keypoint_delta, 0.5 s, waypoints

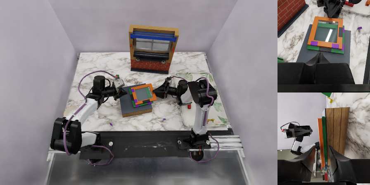R 112 869 499, -96 7 26, 7 100 -2, 36. L -81 802 457, 86 35 38, 40 0 -92, 0. Camera 949, 0 87 50, 100 0 0

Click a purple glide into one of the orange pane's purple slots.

R494499503501493500501502500 L496497496502499494503499495
